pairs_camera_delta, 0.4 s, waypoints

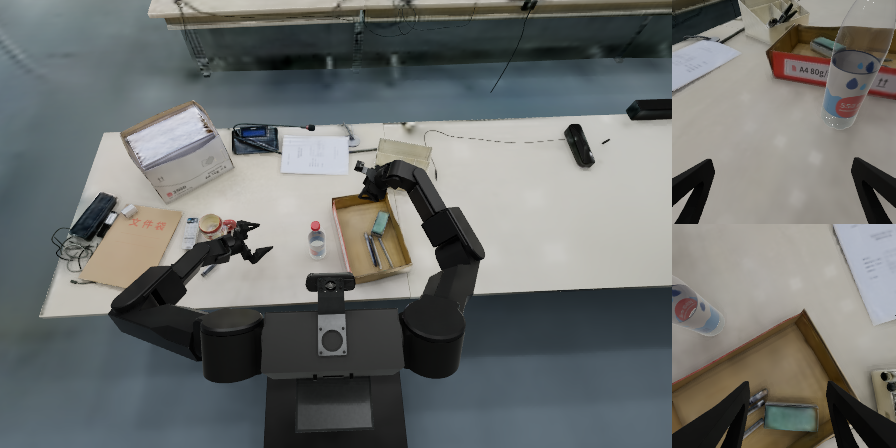R 95 -117 1232, -55 23 81, 30 -84 44, 56. L -257 46 1270, 78 -26 56, 53 76 -38, 100. Camera 1275, 0 -47 -88

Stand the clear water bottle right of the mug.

R: position x=+0 y=+0 z=+0 grip=-1 | L: position x=+104 y=+35 z=-15 rotation rx=+8.5 ry=+19.3 rz=-2.0 grip=+1
